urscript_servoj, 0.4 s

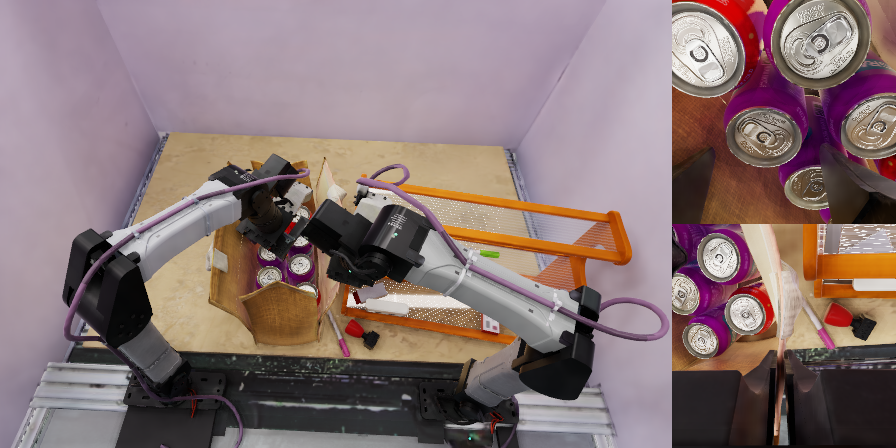R joints 64 88 94 -75 25 71, 180 -30 245, 52 11 -85, -15 -96 -22, 4. L joints -33 96 81 -59 -3 -1, 286 132 137, 26 -10 -96, -52 -85 -5, 73. Camera -127 -15 860, 55 0 -83, 4 -100 2
servoj([1.1186, 1.5353, 1.6397, -1.3005, 0.4430, 1.2464]) # right
rq_move(244) # right
servoj([-0.5735, 1.6668, 1.4051, -1.0213, -0.0593, -0.0162]) # left
rq_move(44) # left

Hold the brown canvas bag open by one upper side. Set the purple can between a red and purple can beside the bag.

rq_move(253) # right
servoj([-0.5735, 1.6700, 1.2088, -0.8014, -0.0601, -0.0108]) # left
rq_move(43) # left
